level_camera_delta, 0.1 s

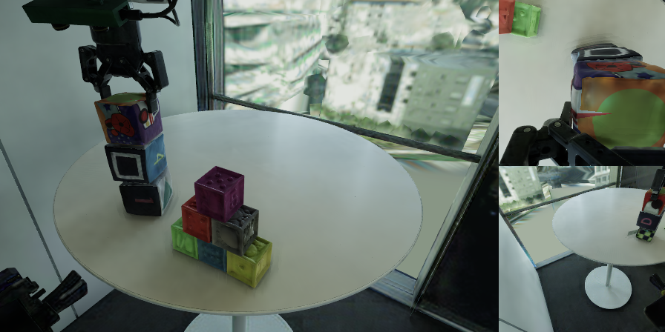R -212 175 506, 0 100 0, -97 0 24, 88. Camera 389, 2 49 87, 100 -3 0

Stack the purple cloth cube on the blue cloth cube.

R500478500
